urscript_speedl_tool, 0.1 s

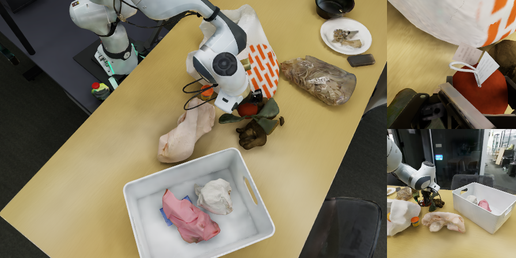R 204 937 573, 34 92 17, 93 -36 8, 62. Camera 1012, 0 89 45, 100 0 0

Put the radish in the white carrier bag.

speedl(in_tool([0.066, 0.043, -0.155, 0.09, 0.02, -0.02]), a=5)
rq_move(190)
